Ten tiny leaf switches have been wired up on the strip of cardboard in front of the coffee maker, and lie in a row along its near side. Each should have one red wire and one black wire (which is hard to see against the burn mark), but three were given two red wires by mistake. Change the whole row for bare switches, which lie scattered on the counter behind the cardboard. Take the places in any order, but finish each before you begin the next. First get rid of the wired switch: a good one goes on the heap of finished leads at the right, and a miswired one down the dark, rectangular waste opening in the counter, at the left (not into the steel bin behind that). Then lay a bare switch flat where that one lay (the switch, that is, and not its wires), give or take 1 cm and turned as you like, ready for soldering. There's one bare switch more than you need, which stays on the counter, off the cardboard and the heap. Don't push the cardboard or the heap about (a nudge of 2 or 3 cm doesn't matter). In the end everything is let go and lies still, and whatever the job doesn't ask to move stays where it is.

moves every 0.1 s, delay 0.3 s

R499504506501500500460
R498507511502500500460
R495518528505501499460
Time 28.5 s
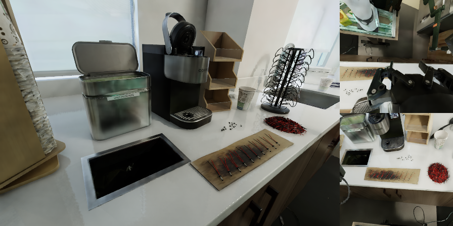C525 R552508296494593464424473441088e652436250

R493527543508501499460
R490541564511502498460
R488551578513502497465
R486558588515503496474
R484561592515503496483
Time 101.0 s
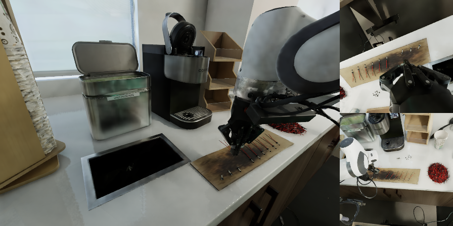C525 R544571341498600501402499481004e618436283

R408507510499501497495
R410507511500500497495
R422510512500500497495
R433513511501500496495
R453516510501500496495
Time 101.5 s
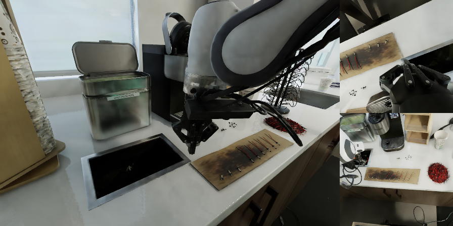C525 R510571340497600499402497482004e602444292

R468518509502500496495
R483514508502500497495
R493509507502500497495
R498503506502500497495
R501499505503500497495
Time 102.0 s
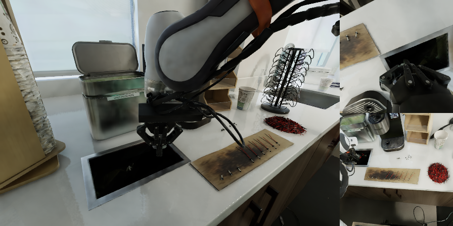C525 R492577342498600497402497482004e589454298

R502497504503500497495
R503497504503500497495
R503498503503500497495
R503498503502500498495
R502499502
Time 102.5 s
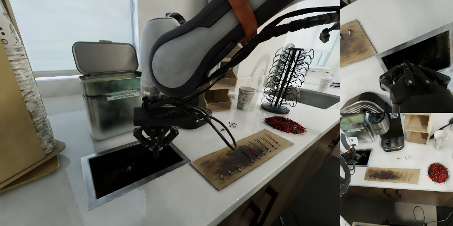C525 R491578342498600498402498482004e587456299

R502499502
R502499501
R501500501
hold
hold
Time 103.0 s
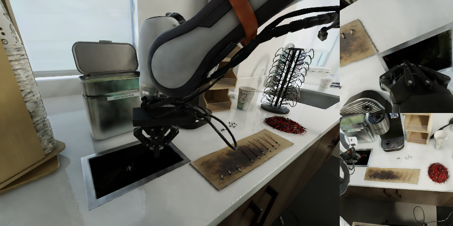C525 R491578343500600499402500482004e587456299

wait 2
R500499499500500500518
R500499499500500500518
R501495499500500500518
R501490500500500500509
R509489502500503500500
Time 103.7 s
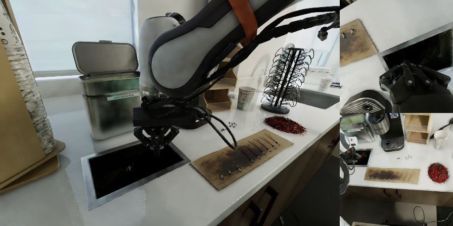C525 R491578343500600500402500482014e587456299

R516487504500505500500
R535490509500511500516
R552493512499517500516
R572495516499524500513
R585495519499528502500
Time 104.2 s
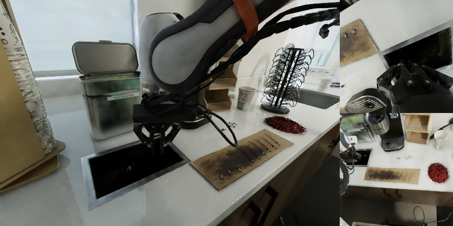C525 R493575345501600500401501486026e589454298

R591495523500531503500
R593495525500533504500
R589495530500534504500
R583496535501534504500
R575496544501534504500
